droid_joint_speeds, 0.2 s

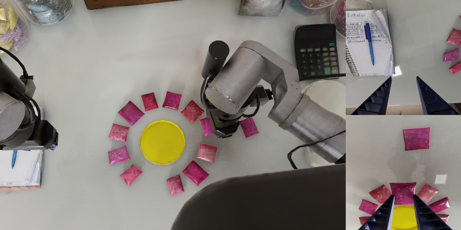R joints -43 -21 40 -82 -39 90 37, 353 -83 51, 0 1 -100, -99 -17 0, 36. L joints -36 66 -40 -101 68 83 58, 330 312 122, 0 0 -100, -11 -99 0, 51. Camera 132 44 919, 28 -4 -96, -13 -99 0

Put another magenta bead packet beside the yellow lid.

[0.01, 0.26, 0.14, 0.43, 0.17, -0.35, 0.04, 1.00, 0.00, 0.00, 0.00, 0.00, 0.00, 0.00, 0.00, 0.51]
